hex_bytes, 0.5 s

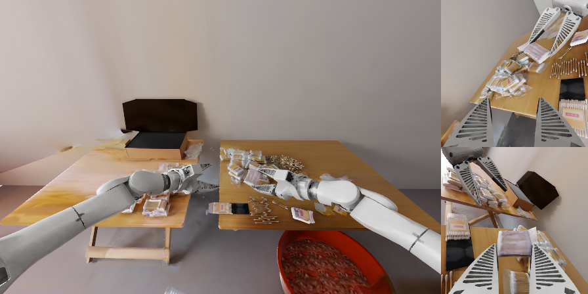R 160 506 604, -59 40 70, 43 -58 69, 68. L -36 502 621, 63 42 65, 37 58 -73, 95. Base. Camera 634, 0 50 87, 100 0 0

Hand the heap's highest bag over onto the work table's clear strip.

6BF8337176816E1A589A86ED77877892F70B5E3327800800800
